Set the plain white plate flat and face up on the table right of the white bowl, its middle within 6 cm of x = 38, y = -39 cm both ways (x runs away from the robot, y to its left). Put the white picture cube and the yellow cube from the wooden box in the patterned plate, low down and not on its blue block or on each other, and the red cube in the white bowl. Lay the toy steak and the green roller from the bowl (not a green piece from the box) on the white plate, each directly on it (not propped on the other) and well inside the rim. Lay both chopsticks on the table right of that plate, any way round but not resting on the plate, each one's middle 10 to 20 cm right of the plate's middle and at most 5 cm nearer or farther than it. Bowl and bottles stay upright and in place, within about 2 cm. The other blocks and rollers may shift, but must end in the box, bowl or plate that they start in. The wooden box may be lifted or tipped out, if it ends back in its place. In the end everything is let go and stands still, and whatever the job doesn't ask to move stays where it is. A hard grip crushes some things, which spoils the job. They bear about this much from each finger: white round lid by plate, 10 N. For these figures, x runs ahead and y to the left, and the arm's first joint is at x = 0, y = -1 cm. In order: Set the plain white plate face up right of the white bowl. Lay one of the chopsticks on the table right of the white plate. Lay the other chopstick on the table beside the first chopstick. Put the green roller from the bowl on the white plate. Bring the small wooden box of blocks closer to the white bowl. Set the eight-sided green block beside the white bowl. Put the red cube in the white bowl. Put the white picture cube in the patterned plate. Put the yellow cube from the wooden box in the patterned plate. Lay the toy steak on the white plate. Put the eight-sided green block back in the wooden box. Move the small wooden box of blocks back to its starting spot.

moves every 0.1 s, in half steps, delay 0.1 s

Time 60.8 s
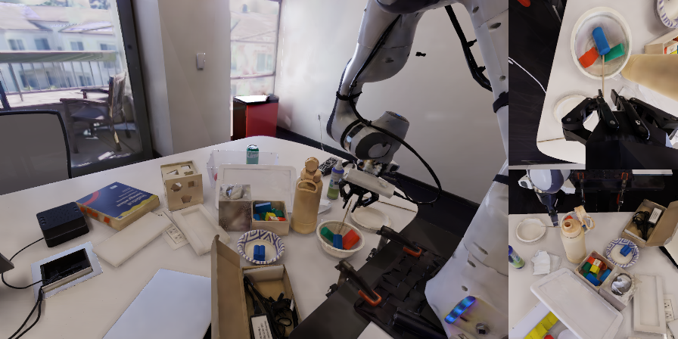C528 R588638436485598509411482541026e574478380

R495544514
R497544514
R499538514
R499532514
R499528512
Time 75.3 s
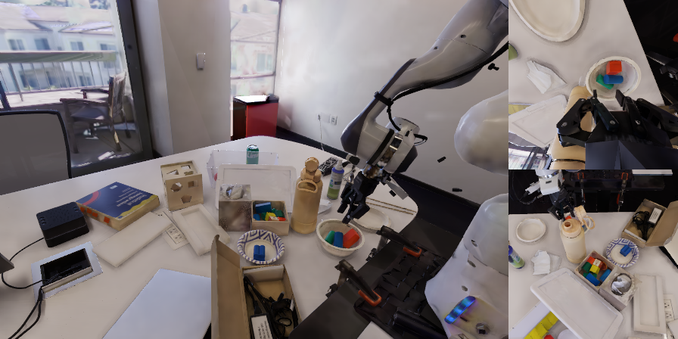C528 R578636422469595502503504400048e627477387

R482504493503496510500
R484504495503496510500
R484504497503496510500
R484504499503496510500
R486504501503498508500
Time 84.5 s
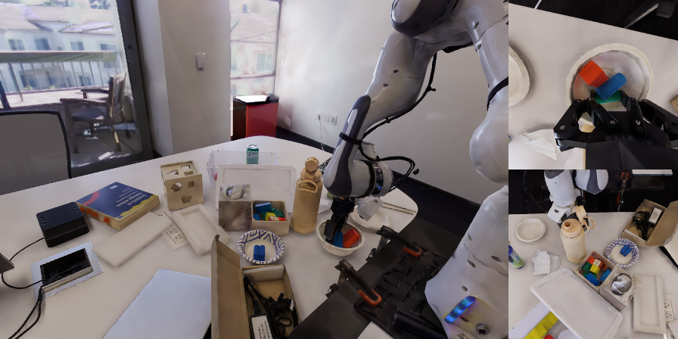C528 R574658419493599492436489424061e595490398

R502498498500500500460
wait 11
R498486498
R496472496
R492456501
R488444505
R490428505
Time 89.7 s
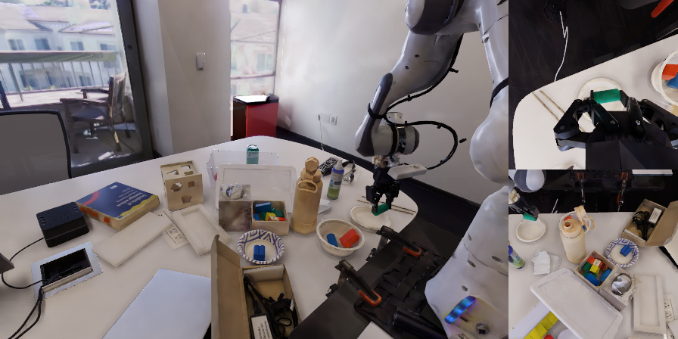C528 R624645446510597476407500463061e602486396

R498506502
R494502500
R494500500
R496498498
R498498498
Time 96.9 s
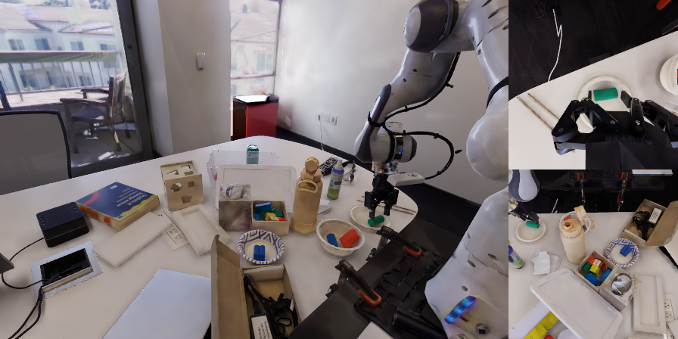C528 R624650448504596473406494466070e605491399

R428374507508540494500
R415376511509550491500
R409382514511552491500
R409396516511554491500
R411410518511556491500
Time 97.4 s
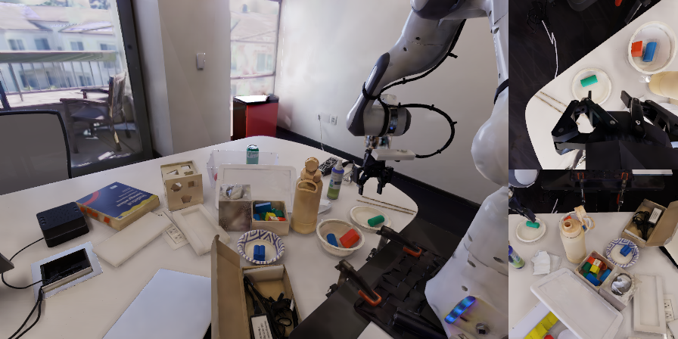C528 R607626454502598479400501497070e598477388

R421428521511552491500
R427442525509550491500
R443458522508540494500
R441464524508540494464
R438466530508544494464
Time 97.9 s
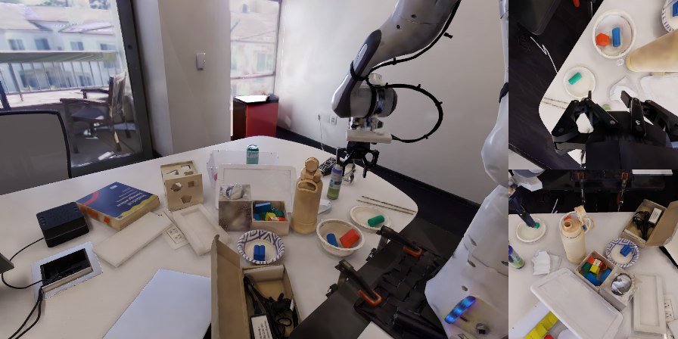C528 R593616458502599484403505523067e592471382

R448474529506536494467
R440476532508538494476
R434476534507542492486
R446482528506536494495
R438486530506538494500
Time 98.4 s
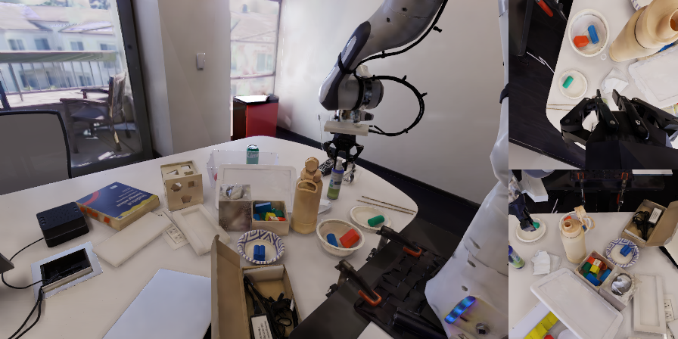C528 R581611463503599488412508546033e587471379

R434490532507542492500
R448496529506534494500
R440502532505536492500
R434508536505540490500
R446512534505534490500
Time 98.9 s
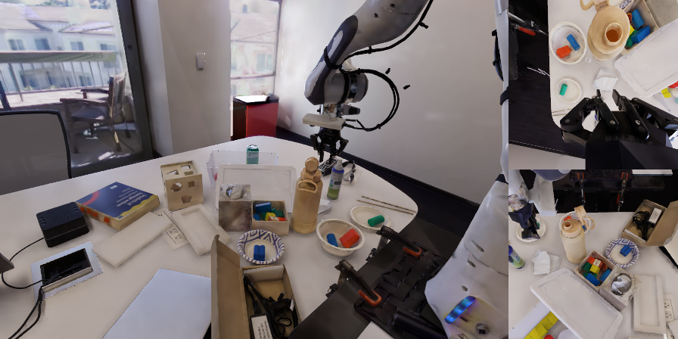C528 R568607466504600492425508566033e582471377

R436516534505536490500
R430520535505540488500
R444520534505534490500
R436526532505536488500
R430532531505540488500
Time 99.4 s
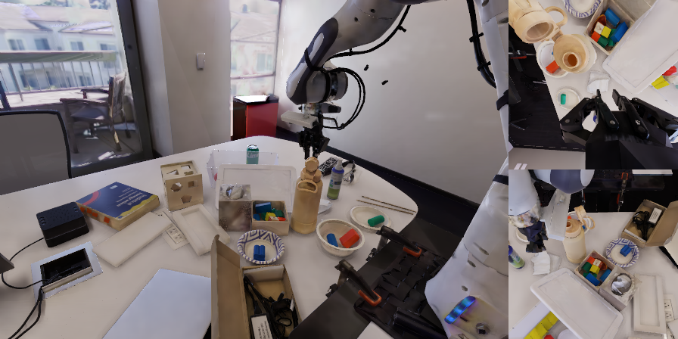C528 R555607469508600494443509581033e574475377

R440532528503534490500
R433542522505536490500
R431552518505538490500
R435552514505536490500
R436564506507534490500
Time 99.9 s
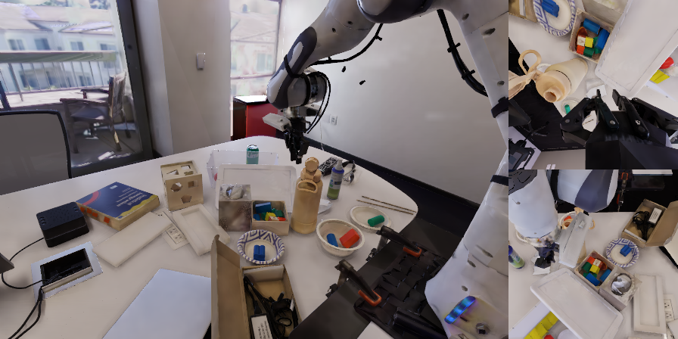C528 R541611470512599494464509593033e565482377

R438572498509532491500
R439578490509532491500
R456564497510524493500
R460568497510522495500
R466570496512522497500
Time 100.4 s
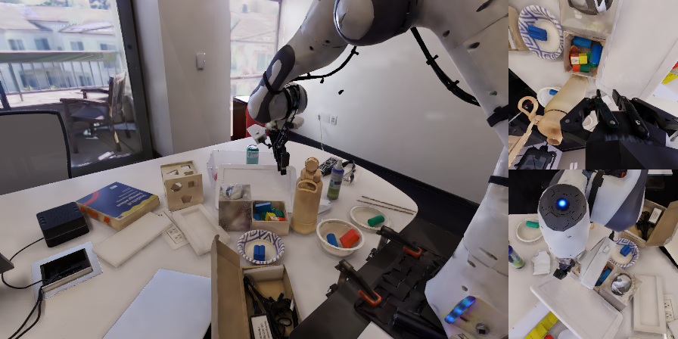C528 R530621464516599495481508598033e557489376

R468572496512520497500
R470568496510518497500
R476558502510514497500
R480550505508512499500
R486544507508510499500
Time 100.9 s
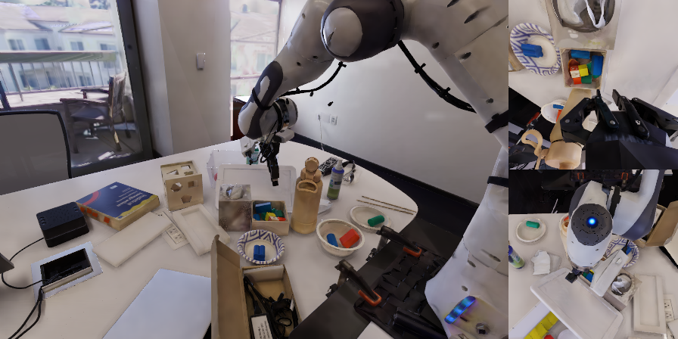C528 R524629460518598497491504600033e552494374

R489540509506508502500
R491538509506506502500
R491536509506506500500
R491536509506506500500
R489536509506506500500
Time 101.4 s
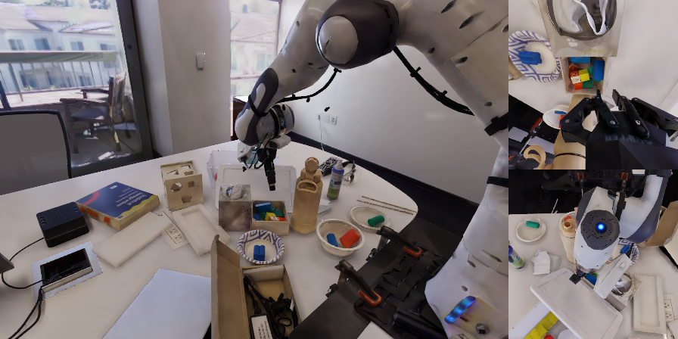C528 R522633458518598498496503600033e549496373

R491536509506504502500
R493532512506504502500
R497526514
R499522516
R499520516
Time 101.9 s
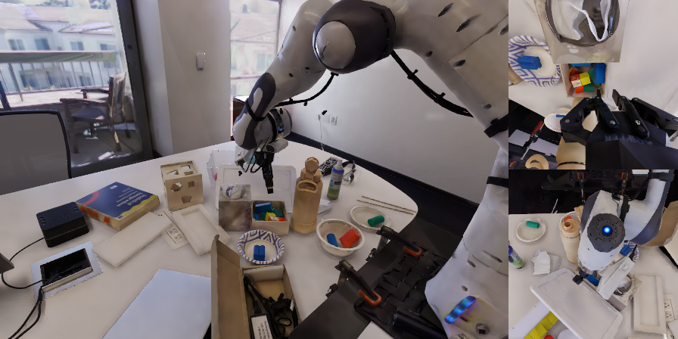C528 R521634457518598499497502600033e548498373

R501520516
R501522514
R501520512
R501516510
R498508506
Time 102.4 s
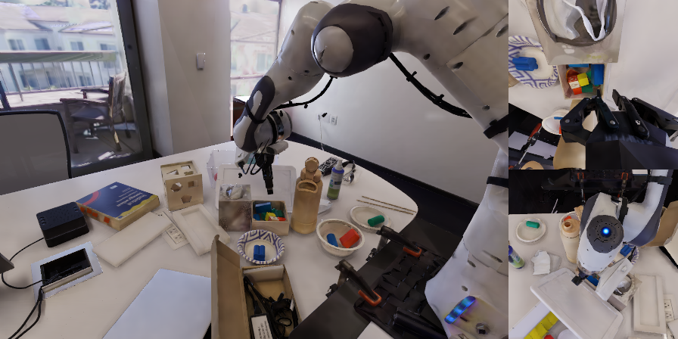C528 R521637459518598501498500600033e548499373

R498502504
hold
R500496500
hold
hold
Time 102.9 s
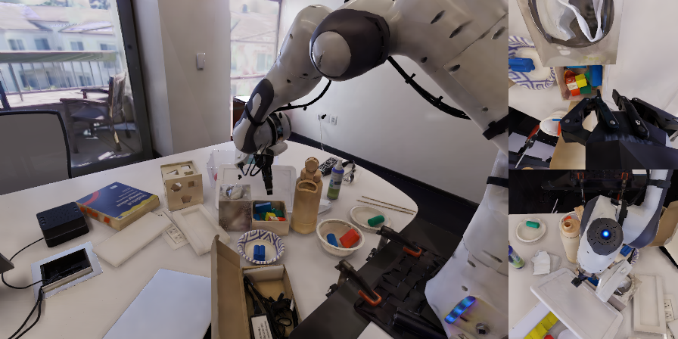C528 R521637460518598501498499600033e547500374

R500498496
R500498496
R500498496
R500498496
R500498496
R508508501498498504489
R518520505498498506489
R524530506499498508492
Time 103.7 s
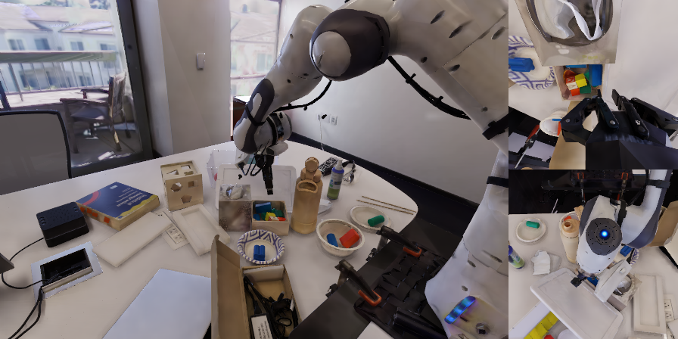C528 R521638460517599501498500600022e548501375

R530538504499496508500
R524544500500496506500
R518546497500494504500
R510548495
R506548496
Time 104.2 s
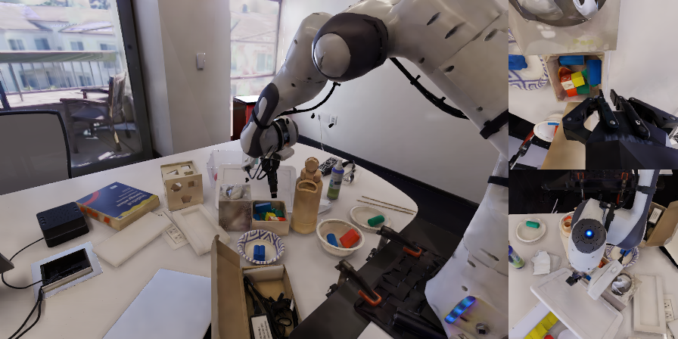C528 R525644461514599500499500600023e550502378

R504536498
R502532502
R502530504
R500526506
R500526506
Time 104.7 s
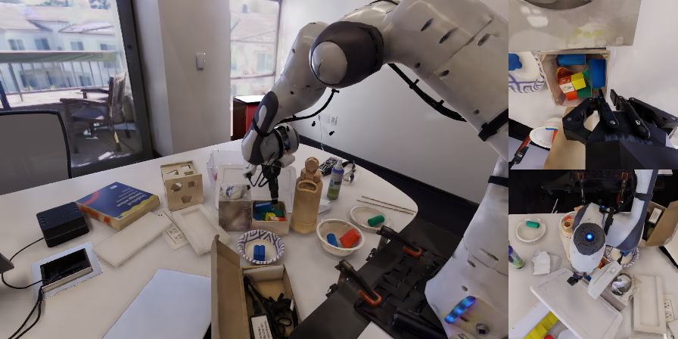C528 R527649460514599500499500600023e549505379

R499528508
R499528508
R497524508
R497518508
R497514508
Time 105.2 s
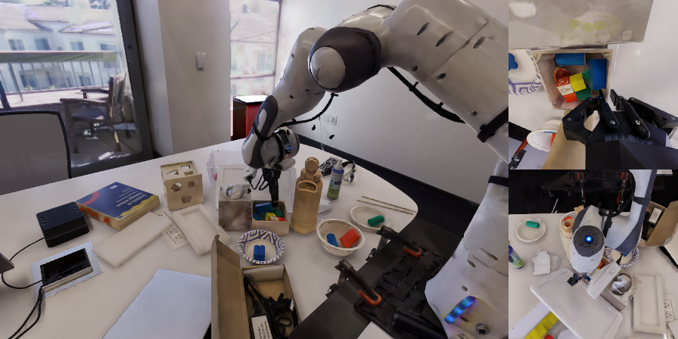C528 R527651460514599500499500600023e549507380

R497510508
R500510502
R502510498
R504510498
R504508498
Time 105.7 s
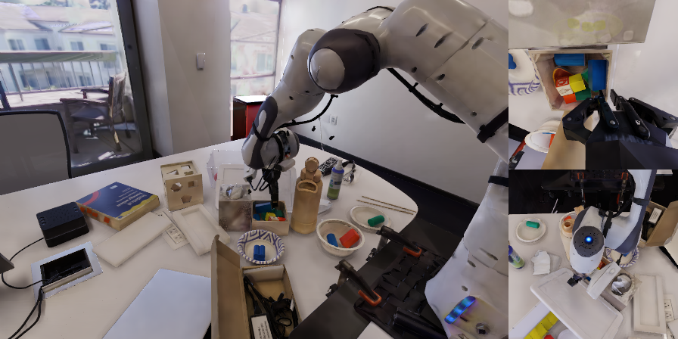C528 R527652460513599500498500600023e549507380

R504506498
R504506498
R504506498
R504504498
R504504496
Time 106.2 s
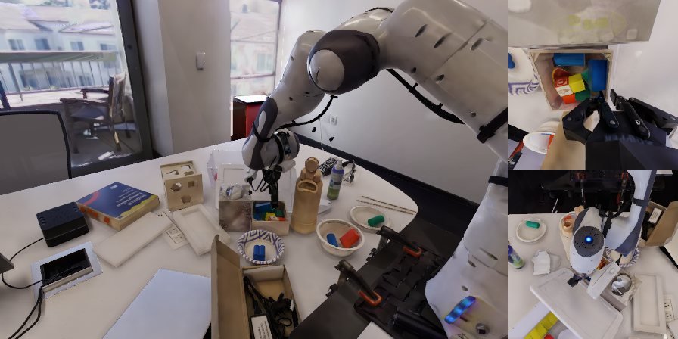C528 R527653460513599500497500600023e549508380

R502500496
hold
hold
R500498498500502500478
R500498498500502500478
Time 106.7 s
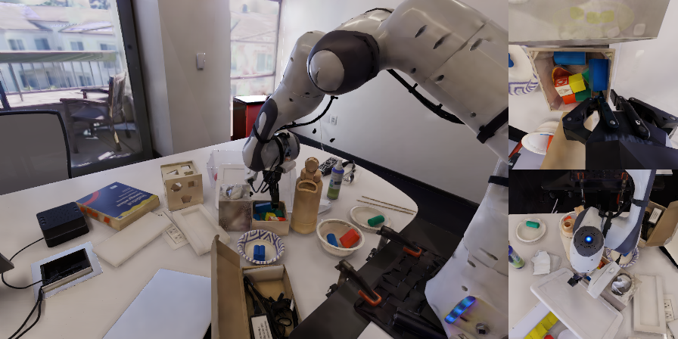C528 R527653460513599501497500600020e549508380

R500498498500500500480
R500498500500500500490
R500498500500500500495
R500498500500500500495
R500496500500500500495
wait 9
R500492500
R500486500
R502476500
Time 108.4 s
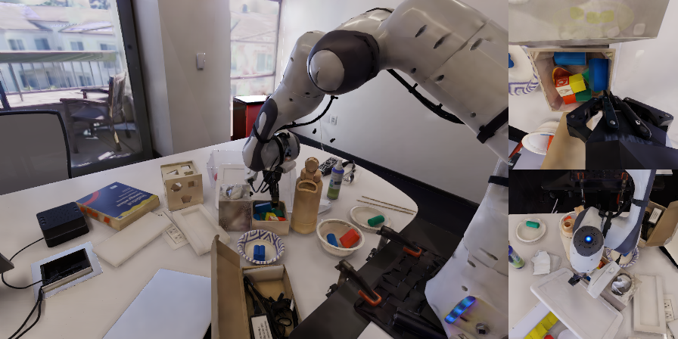C528 R527653460513599501497500600006e549507380

R504468500
R508464499
R510460499
R510470499
R510478499
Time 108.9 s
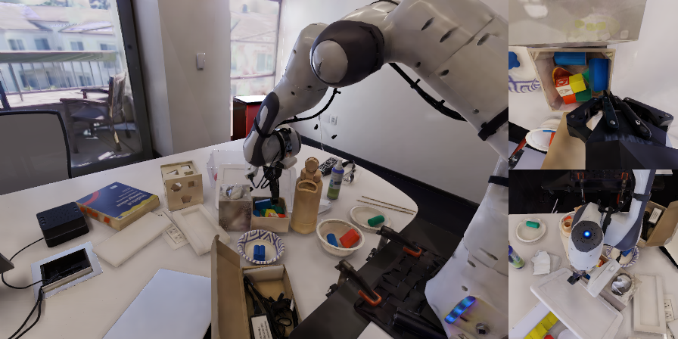C528 R527648460511599501498499600006e550504379

R510488497
R510492497
R508494499
R506494500
R506494500
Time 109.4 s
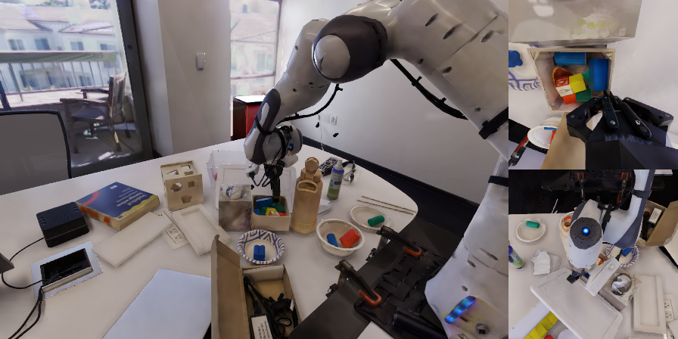C528 R528647460512599501497499600006e550503379

R504494500
R504496498
hold
hold
hold
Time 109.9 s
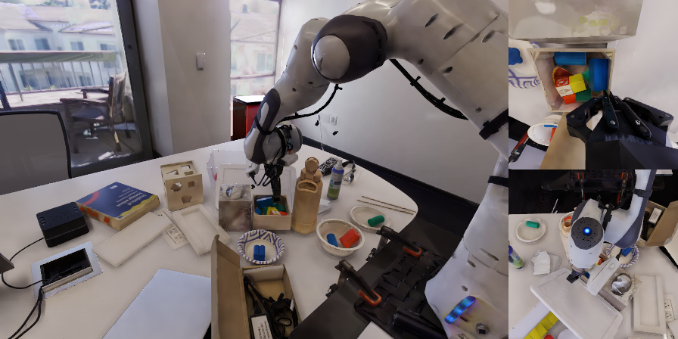C528 R528647460513599501496500600006e550502378

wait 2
R500482500
R500464500
R500446500
R500434498
R500430496
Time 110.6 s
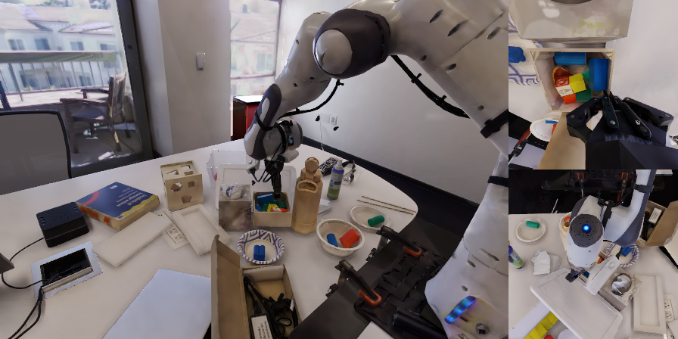C528 R528640460513599501496500600006e551498376

R500430494
R500434494
R501436492
R503446478
R502454462
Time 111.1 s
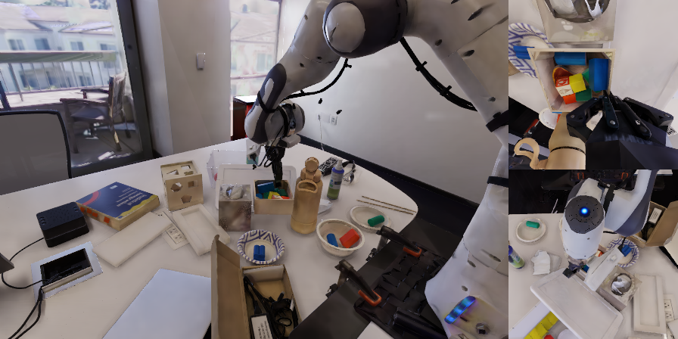C528 R528628459513599500496500600006e553490372

R502470444
R502482432
R501490428
R500494430
R500494430506502502495
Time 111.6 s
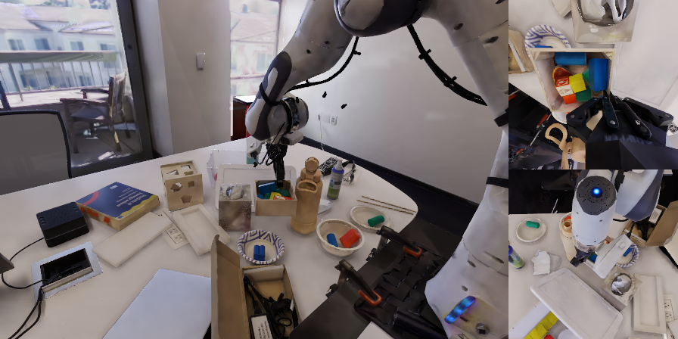C528 R529625446514599498495503600006e554483366

R500492430506502502495
R499492428506502504495
R499490426506502504495
R495490426508498503495
R489490427508496503495
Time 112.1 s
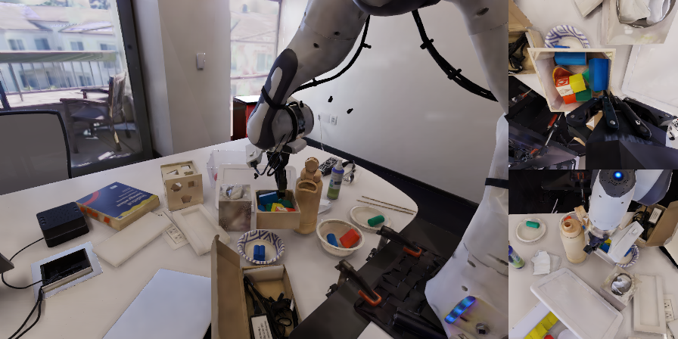C528 R529626432514599498494503600006e555478359

R481492423506486504495
R473492422506476504495
R476492445506480504495
R476494443506474506495
R476496437506468506495
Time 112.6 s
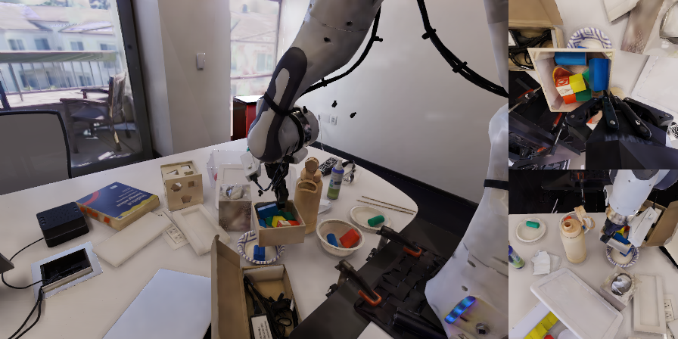C528 R527626417515599500481502598006e556473352

R481496455504474506495
R503500458503466508495
R524504464503458508495
R550510473503454508495
R563512478503454508495
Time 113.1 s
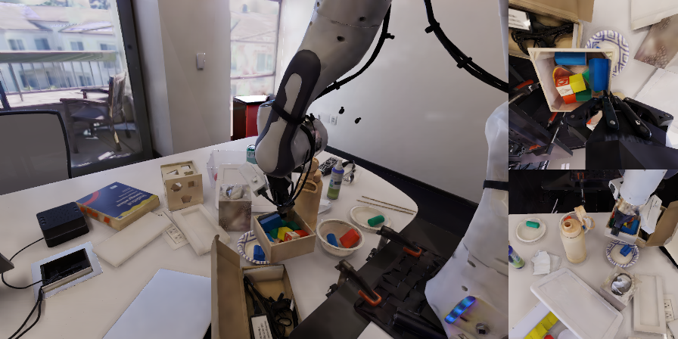C528 R530627407515599504459502591006e558470349

R545506489503466508495
R538506498503474508495
R528506506503478508495
R525506508503482508495
R517506511503486508495
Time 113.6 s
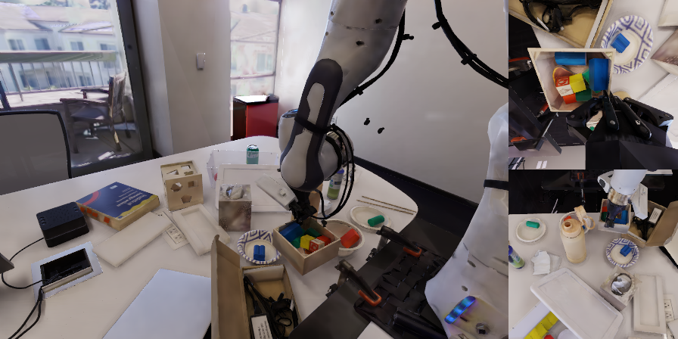C528 R541631404514599506444503583006e561469351

R513506511503488508495
R507504514503490508495
R505504514502490506495
R503504516502492506495
R501506516504492506495
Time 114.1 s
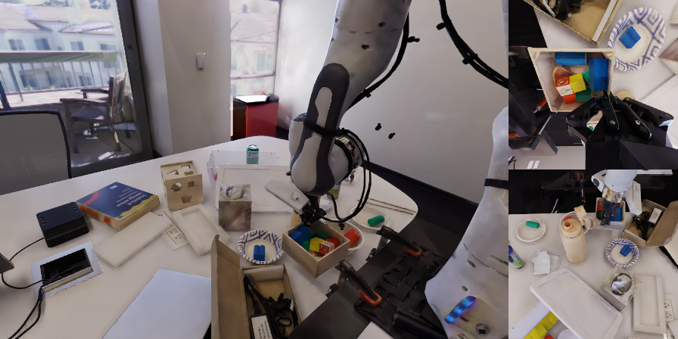C528 R546632404513599506440503580006e562469353

R501506516505492508495
R503508516504492506495
R499506516504494506495
R495504516504496506495
R489504517504496506495
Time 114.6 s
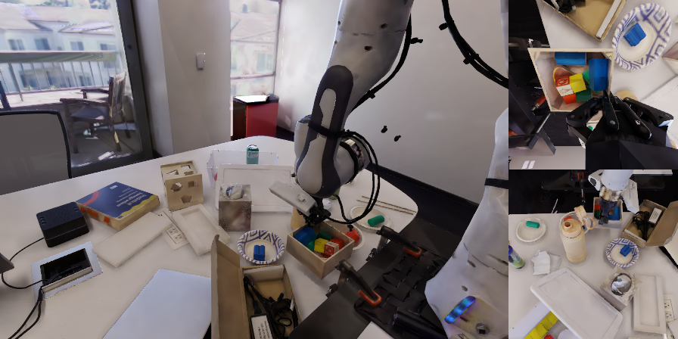C528 R548633404512599507437502578006e562469355

R487504517504498506495
R487504517504498506495
R487502517504498506495
R491504515
R495504510
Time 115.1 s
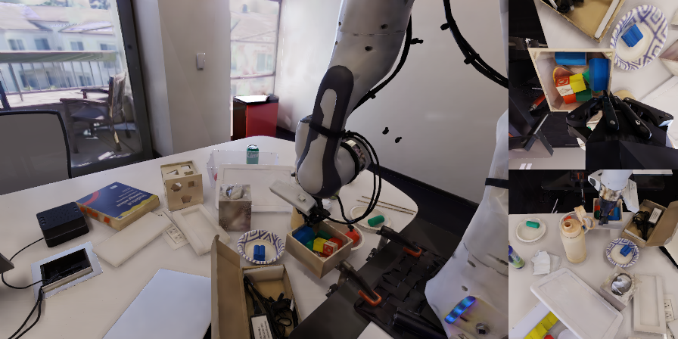C528 R547633405510599508437500577006e563469356

R496504506
R496504504
R496504502
R496502502
R496502504
